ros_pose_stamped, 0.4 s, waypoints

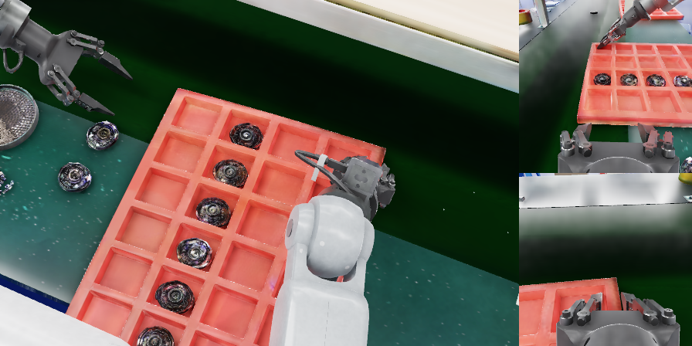R 564 -195 25, 74 -2 -67, -4 -100 0, 30. L 493 212 81, 6 -82 -57, -100 -7 0, 70. Camera 38 -222 984, 41 17 -90, 39 -92 0
right_pose: {position: {x: 0.5642, y: -0.1952, z: 0.0246}, orientation: {x: 0.914, y: -0.017, z: 0.406, w: 0.006}}
right_gripper: {position: 0.0301}
left_pose: {position: {x: 0.4926, y: 0.2122, z: 0.0813}, orientation: {x: 0.646, y: -0.605, z: 0.341, w: 0.318}}
left_gripper: {position: 0.0702}

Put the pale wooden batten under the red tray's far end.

right_pose: {position: {x: 0.5527, y: -0.1991, z: 0.0719}, orientation: {x: 0.907, y: -0.017, z: 0.421, w: 0.006}}
right_gripper: {position: 0.0413}
left_pose: {position: {x: 0.4927, y: 0.2124, z: 0.0814}, orientation: {x: 0.646, y: -0.605, z: 0.341, w: 0.317}}
left_gripper: {position: 0.0701}
